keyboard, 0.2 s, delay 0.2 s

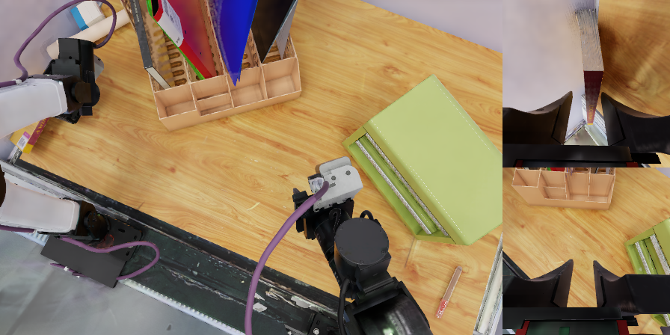R 99 561 53, -28 52 81, 95 0 32, 37. L -467 706 259, -71 65 27, 58 76 -29, 49. Camera 749, 0 99 16, 100 0 0

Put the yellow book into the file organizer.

L> s4 k1 x49
